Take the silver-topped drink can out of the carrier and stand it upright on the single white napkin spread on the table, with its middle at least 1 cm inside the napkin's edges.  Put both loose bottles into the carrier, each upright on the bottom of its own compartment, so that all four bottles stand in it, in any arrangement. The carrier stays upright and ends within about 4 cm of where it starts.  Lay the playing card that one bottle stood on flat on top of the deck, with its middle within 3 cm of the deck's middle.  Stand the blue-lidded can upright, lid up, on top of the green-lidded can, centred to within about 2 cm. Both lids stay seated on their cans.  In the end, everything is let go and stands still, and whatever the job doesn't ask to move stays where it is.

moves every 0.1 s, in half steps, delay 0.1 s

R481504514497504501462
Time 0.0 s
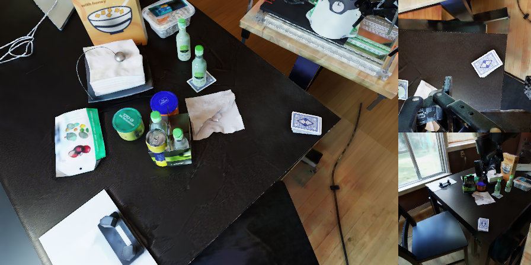C563 R593599355503596527568518429088e628495445

R461508527497506501462
R425516552495512502465
R395520572492516503475
R367524593489520506484
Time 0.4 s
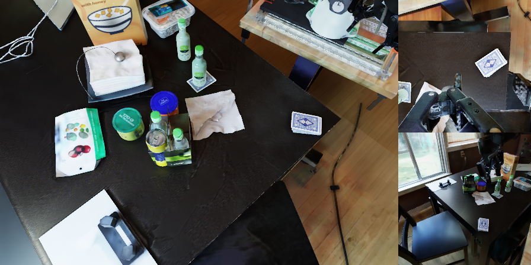C563 R588601359504596526565517426061e628496446

R354526605489522506494
R349528612488522508500
R351530612488524508500
R351530612488524508500
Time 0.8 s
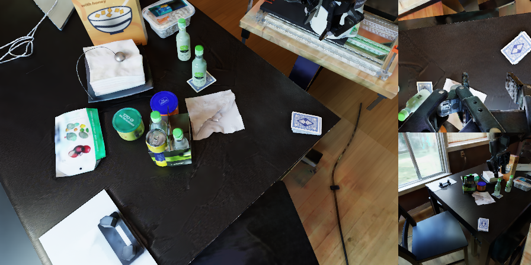C563 R566606373505598521554515417050e629496449

R352530611488522508500
R350532610489522506500
R349534607489522506500
R347538606490522504500
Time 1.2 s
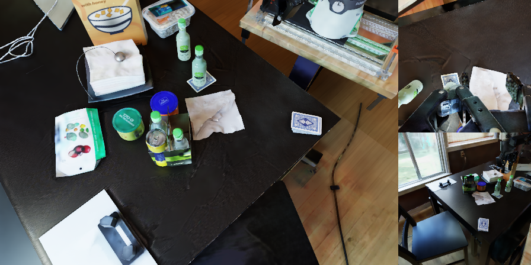C563 R544610390504599513542511410050e627496449

R343538605491522505500
R338536603494524504500
R333534603494524504500
R329536603494522504500
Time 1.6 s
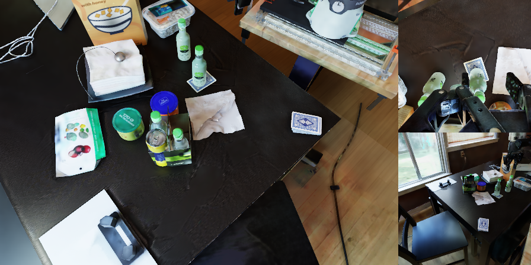C563 R523615406503600506529505404050e618495446

R328538601492522503500
R343546590493522501500
R356554580493522501500
R389568556496514500500
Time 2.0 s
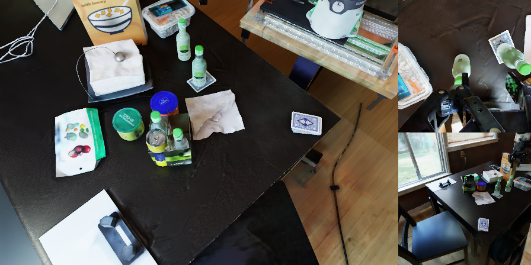C563 R502620421501600501516501401050e604497441

R416580537497508501500
R445572519
R462560508
R473534504
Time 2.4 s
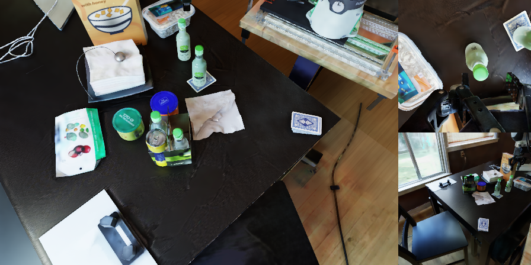C563 R492631427500600500511500401050e591500435

R478512502
R480500501
R483494500
R483494500
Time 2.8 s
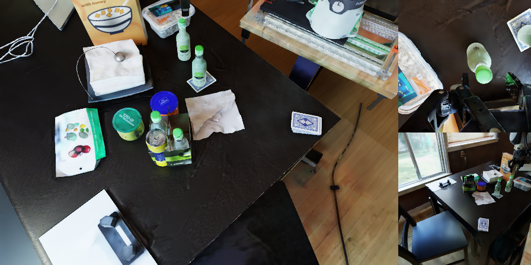C563 R491635428501600501510501401050e587502434

R485496500
R487498501
R492500503
R497502503
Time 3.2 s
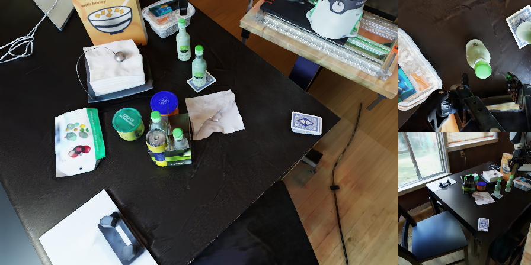C563 R489634427500600500511500401050e587502434

hold
hold
hold
hold
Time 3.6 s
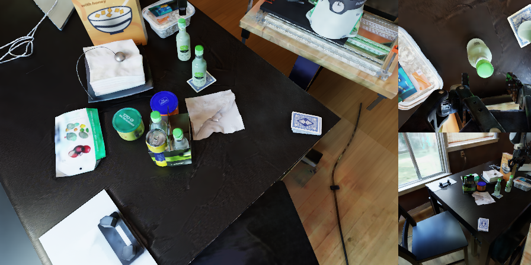C563 R489634428500600500511500401050e586502433

hold
R500520496
R497540492
R494562493
R493578497
R491572501
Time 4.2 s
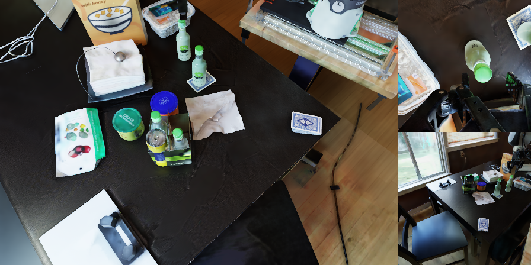C563 R489639427501600499511499401050e584504432

R492560503
R491536501
R491516501
R491502501
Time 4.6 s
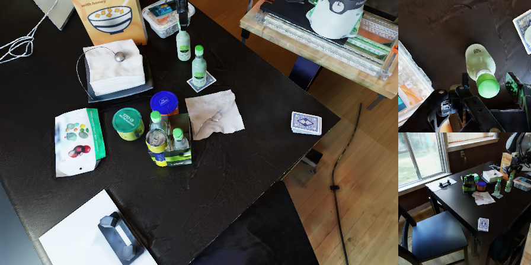C563 R489648427502600500511500401050e578507429

R494498500
R494496500
hold
hold
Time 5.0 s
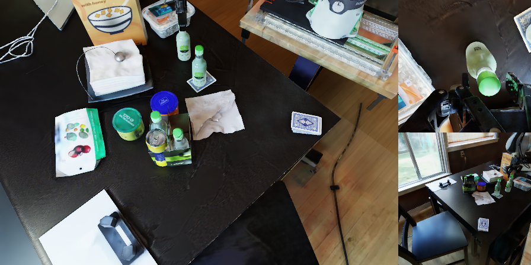C563 R488648427501600500511500401050e578507429

hold
hold
hold
R504500501501500498460
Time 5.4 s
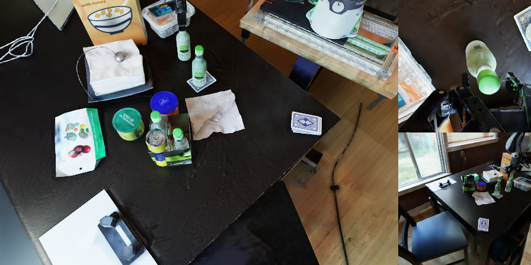C563 R488648427500600500511500401050e578507429

R504500501501500498460
R504500501501500498460
R504500501501500498463
R504478501501500498473
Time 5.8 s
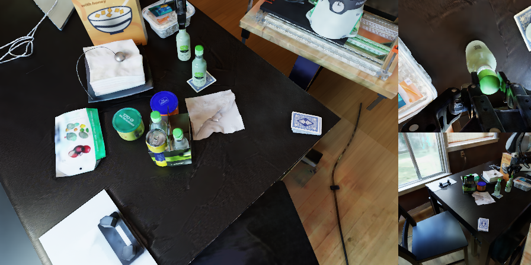C563 R487648427500600500511500401027e578507429

R504458501501500498474
R504414501501500498474
R504374501501500498474
R503334499
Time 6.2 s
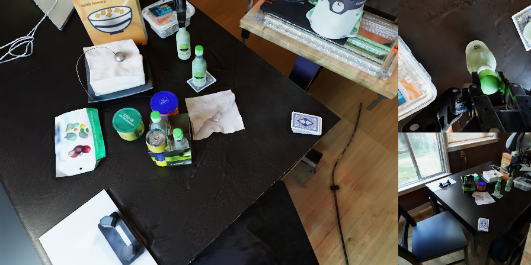C563 R487644426500600499512499401026e580506431

R506310496
R510304476
R512310455
R513340415
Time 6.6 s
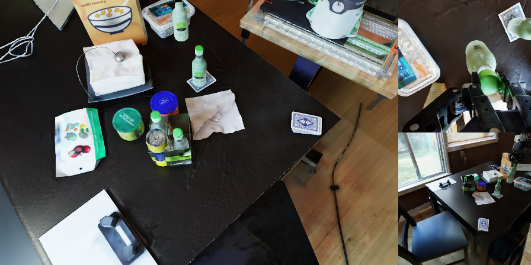C563 R486619424500600498513498401026e592500436

R510370383504504500490
R508418352507504499490
R503452337507504499490
R499478331508504497490
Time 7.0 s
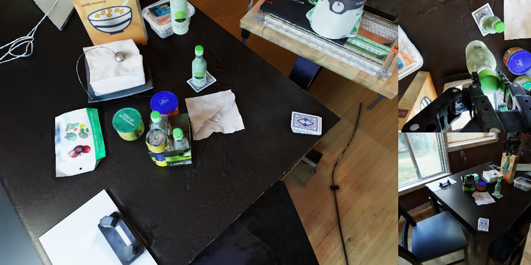C563 R488600406499600497513497401026e599497437

R495492332508504497490
R488498331508504497490
R485498328507506499490
R484496325505506498490
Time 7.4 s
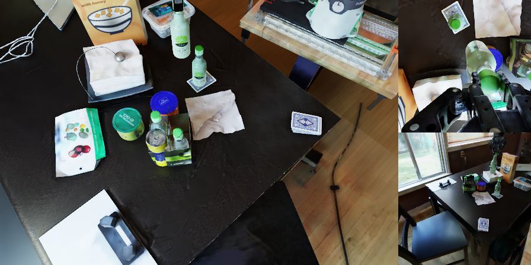C563 R490599377499600498514498401026e595500428

R485494324505506498490
R485494330505506498490
R484496336503506497490
R485508367503508497490
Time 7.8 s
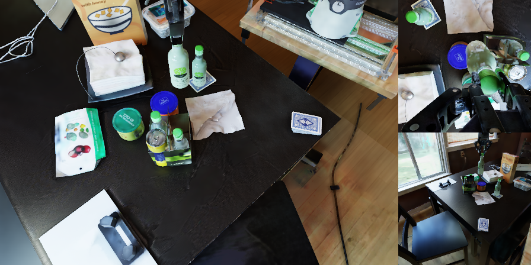C563 R490599354499600498515499401026e589504420

R484520394503508497490
R485528436505508498490
R487530467505506498490
R490518483503506497490
